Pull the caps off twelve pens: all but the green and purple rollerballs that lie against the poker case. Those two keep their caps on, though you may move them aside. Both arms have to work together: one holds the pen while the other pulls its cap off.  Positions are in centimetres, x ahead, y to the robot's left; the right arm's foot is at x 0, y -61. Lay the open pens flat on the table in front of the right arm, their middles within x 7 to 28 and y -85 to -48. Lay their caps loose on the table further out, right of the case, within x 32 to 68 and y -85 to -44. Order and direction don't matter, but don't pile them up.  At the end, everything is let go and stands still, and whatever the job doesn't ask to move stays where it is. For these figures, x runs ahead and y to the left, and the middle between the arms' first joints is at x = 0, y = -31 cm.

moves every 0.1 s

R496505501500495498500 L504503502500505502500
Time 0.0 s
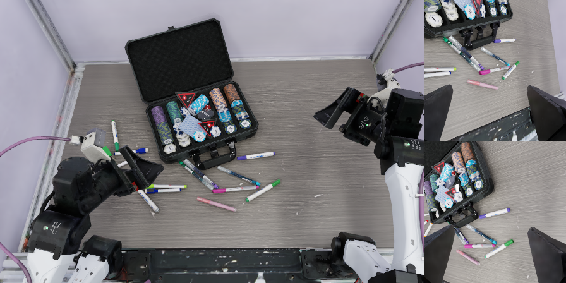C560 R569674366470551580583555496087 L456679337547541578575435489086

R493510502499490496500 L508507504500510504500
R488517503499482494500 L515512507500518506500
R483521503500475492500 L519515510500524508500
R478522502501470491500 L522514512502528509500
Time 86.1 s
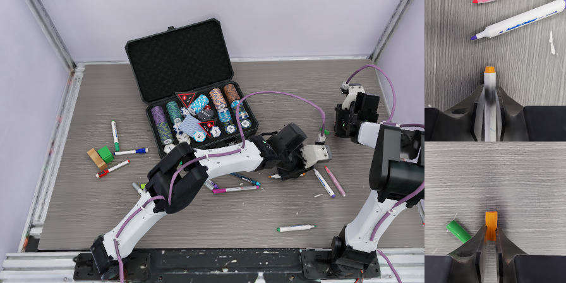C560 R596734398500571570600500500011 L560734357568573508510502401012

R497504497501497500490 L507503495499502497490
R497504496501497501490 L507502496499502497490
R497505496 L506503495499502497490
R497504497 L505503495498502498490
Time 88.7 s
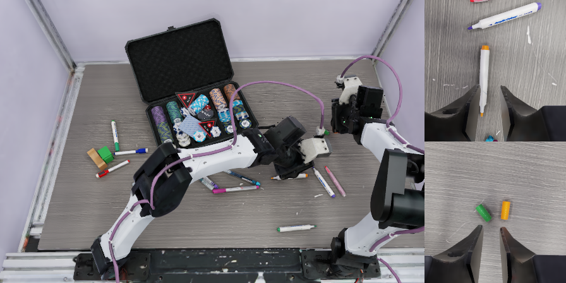C560 R590718394494568573599495514021 L555721353567574508514498401022

R465497477498479494500 L471474501503479496500
R464500473498478493500 L470488503503475496500
R468499477499481494500 L473493503503478497500
R470493482501483495500 L473485505505476494500
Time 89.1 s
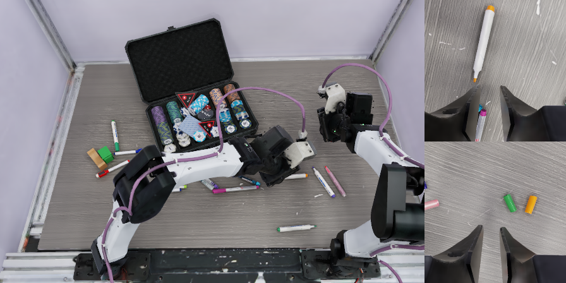C560 R579717387483570570593489534021 L543722349560577520533498406022

R476493487501485496500 L474475508507473491500
R476496485501485496500 L464477506507470492500
R474497483500484496500 L461478505507467492500
R473496482501484496504 L462479506507466492500
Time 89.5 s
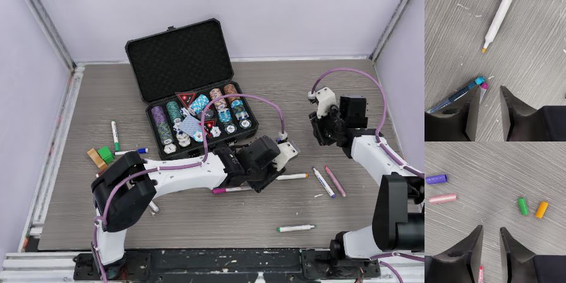C560 R573716383477569568588485546021 L531721347554577535554500416022

R473495483501484496505 L460484506506466492500
R473495482501484496506 L459486506506466493504
R474496482501484496500 L457488506506466493500
R474497482501484496500 L457488505506466494505
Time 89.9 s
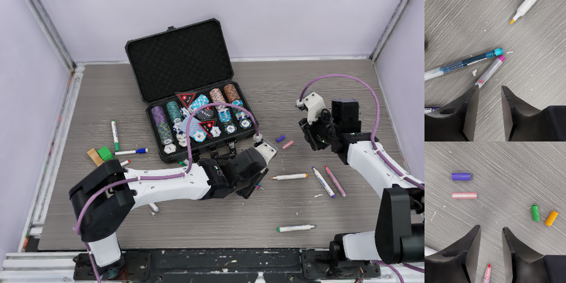C560 R565714379470569566580480557026 L519721345543576549575501434025

R474497482501485496500 L455489504506466494500
R474497482502485496505 L452491503506466495500
R474497482502485496505 L448495501505465497500
R475497481502484497506 L446497500505465498500
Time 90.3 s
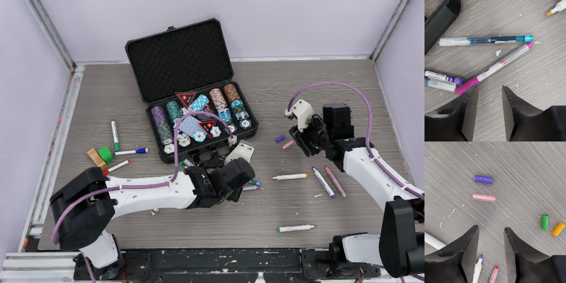C560 R558713375463568564570475567031 L507720343529574560590499457027

R475497482502484497500 L445498499505466499500
R475497482502484497505 L443499498505466500505
R475498481502485497500 L441499498505466500505
R475498481502485497505 L440499498505466500505
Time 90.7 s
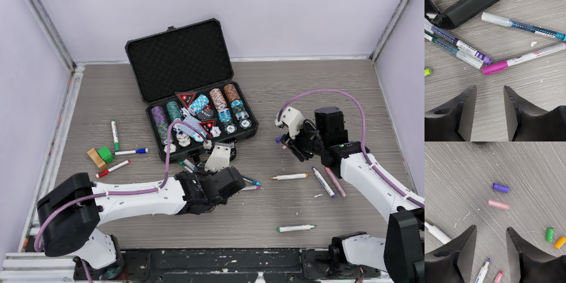C560 R552712372457567561561472574036 L496721341514574565598499480031

R475498481502485497500 L439500497505466501500
R476498482502485497505 L438500496505466502500
R476498482502485497500 L437501496505466502500
R478498482501486497500 L436501496505466503500
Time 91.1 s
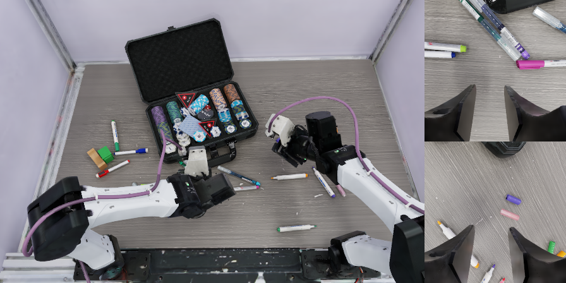C560 R545711368451566557550467580041 L483721338496575566600499508032

R479498483501486497500 L435501496506467504500
R480499484501487498500 L434500497506467504500
R482499485501488498500 L434500497506468504500
R487499488501491499500 L447499498506475504500
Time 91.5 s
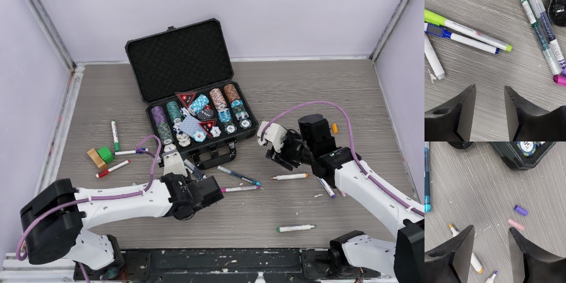C560 R539710364446566553539464585041 L468723335476576561592499539032

R489499489501492499500 L452498498506478505500
R490500489500493499500 L457498499506481505500
R489500489500493499500 L456498499506482506500
R492500491500494499500 L463497500506486506500
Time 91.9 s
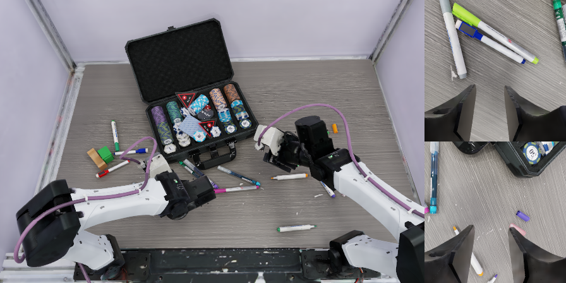C560 R537710363444565551535463586041 L461724334467576556585499552032

R493500492500495499500 L467496501505488505500
R494501492499495499500 L469497501505490505500
R493501491499495499500 L468497501505490506500
R493501491499495499500 L469498499504491506500
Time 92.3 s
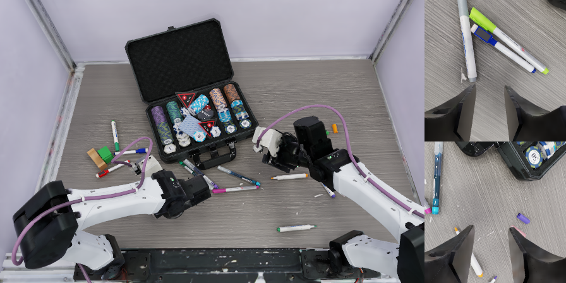C560 R536709362443565550533462586041 L456724334462576553580498560032

R494501492499496500500 L473497500504493506500
R494500492499496500500 L473498500504493506500
R494500492500496500500 L473498500504493506500
R493500492500495500500 L472498499504493506500
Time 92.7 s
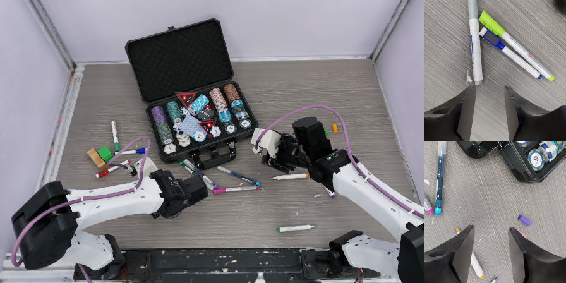C560 R535709361442565549531462587041 L454724333458575551576498565032

R494500492500496500500 L474498500504494506500
R495500494499496500500 L477497500503496506500
R496500494499497500500 L480497501503497506500
R496500495 L481497500503498506500
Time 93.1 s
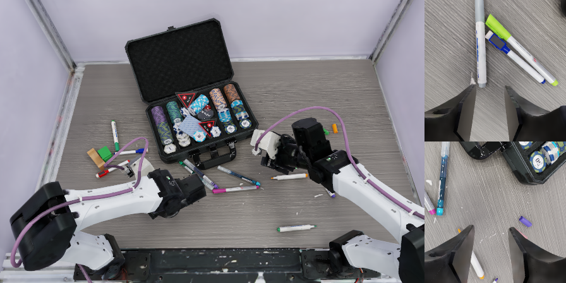C560 R534709361441565549530461587041 L452724333457575550574498567032

R496500495 L481497500503498506500
R497500495 L482497500503498506500
R498500497 L484497501503499506500
R499499498 L489497502503499505500
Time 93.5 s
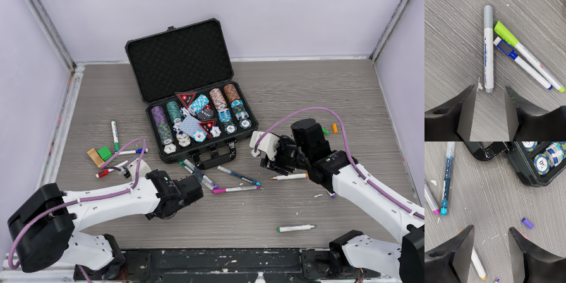C560 R533710359441565547528462588041 L449724333453573550573500568032

L494498502502500503500
L497499502
hold
R500499501
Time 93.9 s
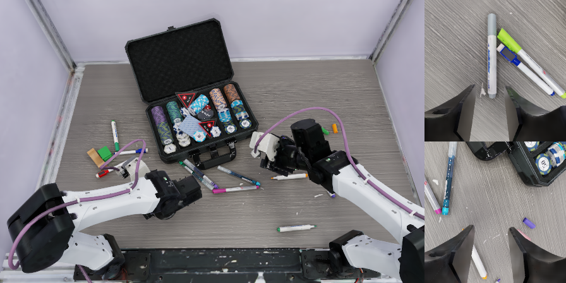C560 R533710359441566546528463588041 L447723333452571551573500569032

R500498502
R500498501
R500498501
R500498501
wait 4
L501510501
L500518502
L500519502
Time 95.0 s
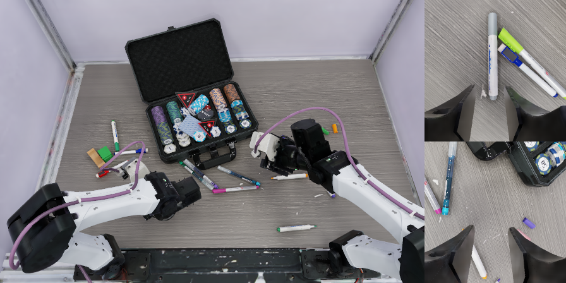C560 R533710359441566546528463588041 L446726333452571551573500568032

L502520503
L504518504
L503518504
L503516503
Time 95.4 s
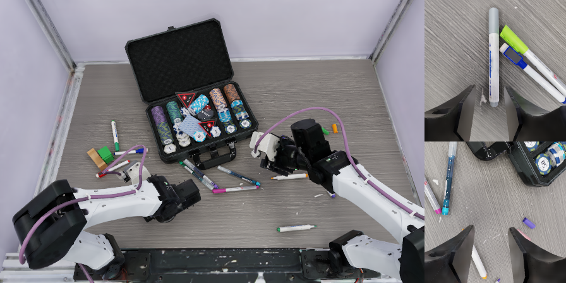C560 R533710359441566546528463588041 L446731333452571551573501568032

L503514503
L504512502
L503510502
L502510501
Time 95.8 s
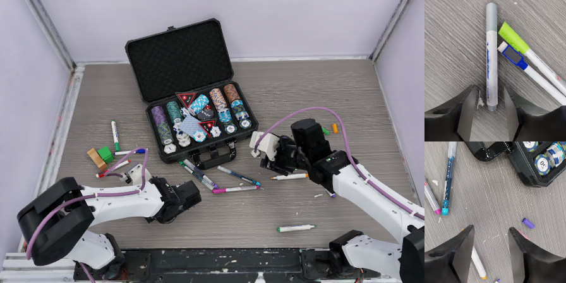C560 R533709359440565547528462588041 L447733334452571551573500568032

L502511501
L501509501
L501507501
L502504501
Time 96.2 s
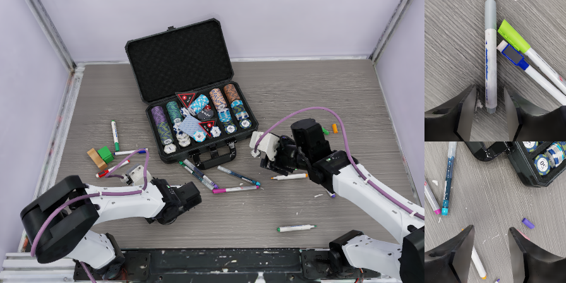C560 R533709359440565547528462588041 L447735334452571551573500568032

L501503501
L500503500
L500503500
L500503500
L500503500
L501503499
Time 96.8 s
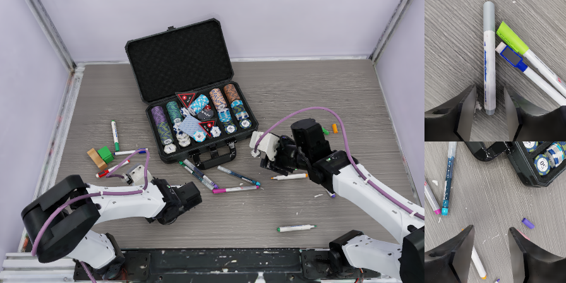C560 R533709359440565547528462588041 L447735335452570552573499568032

L501503498
L501503497
L501503497
L501503497
L501503497
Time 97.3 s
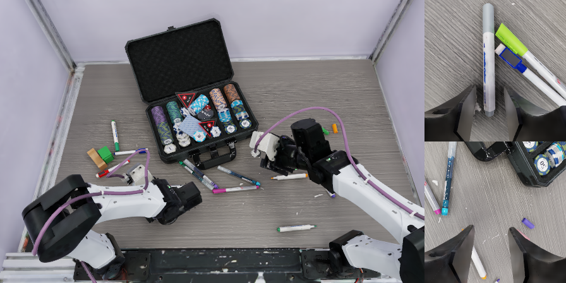C560 R533709359440565547528462588041 L446735335452570553573499568032

L501503497498499499468
L501503496498499499468
L501503496498499499479
L501503496497499499489
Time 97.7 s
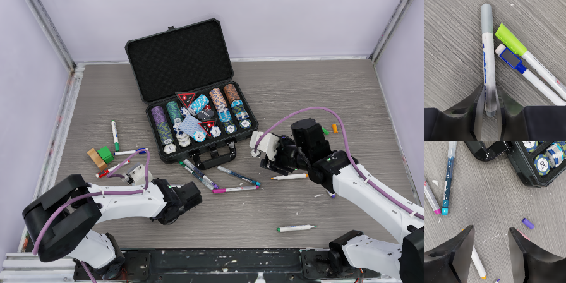C560 R533709359440565547528462588041 L447735335452569553573499568012

L501503496497499499489
L501503496497499499489
L501489496498499499490
L501475496497499499490
L504460497498503498490
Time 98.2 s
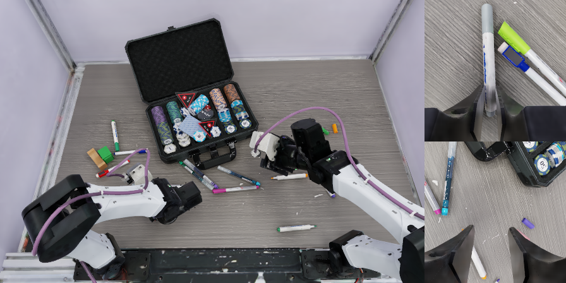C560 R533709359440565547528462588041 L447734334452571551573501568012

L507447501500506498490
L505451503501508499490
L506464503500514502490
L508477503500520503490
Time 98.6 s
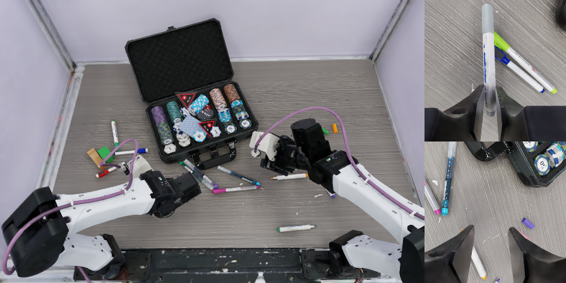C560 R533709359440565547528462588041 L449723336458572555576496564012

L513483505501525502490
L519485509503528500490
L522489510503530499490
L524491511503531499490
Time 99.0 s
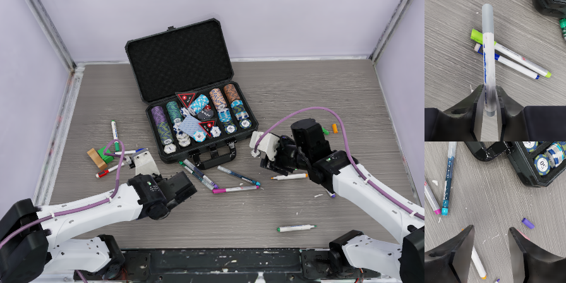C560 R533709359440565547528462588041 L452721337469572562589498546012

L526491512503531497490
L528490513504531496490
L528489515504530495490
L529488515504530495490
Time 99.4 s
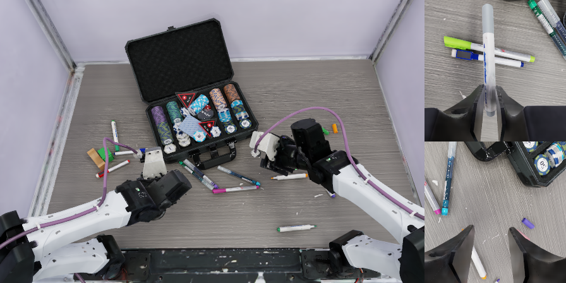C560 R533709359440565547528462588041 L458721339491574567599497516012

L529487515504530495490
L531487515505531494490
L531486514505531494490
L532486514505532493490
